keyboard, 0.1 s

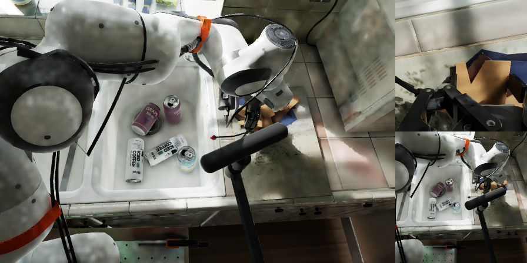R 239 719 405, 8 100 0, 12 -1 99, 72. Camera 740, 10 90 42, 99 -11 0

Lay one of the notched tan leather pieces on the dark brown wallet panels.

> r8 w4 q1 x10
